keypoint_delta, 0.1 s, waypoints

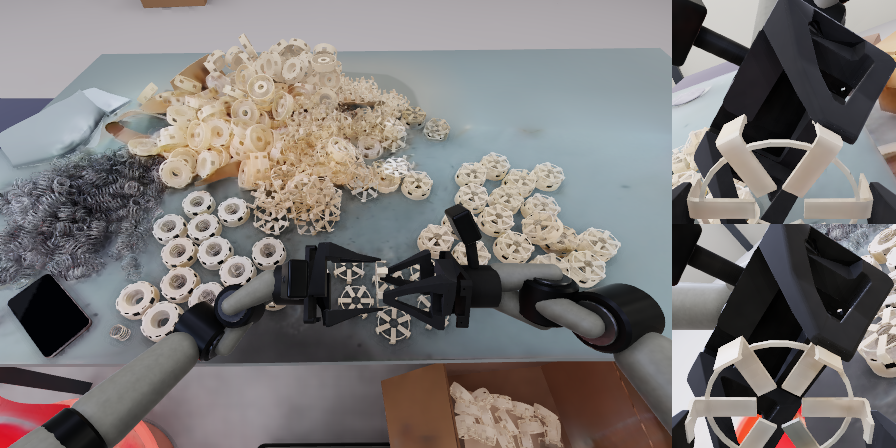R 72 391 166, -100 8 4, 8 63 77, 62. L 50 391 168, 99 -9 -4, 0 34 -94, 62. Camera 538, 0 82 57, 100 0 0

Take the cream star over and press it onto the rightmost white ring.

R500500500500503504500497496 L500499500500500506500504494
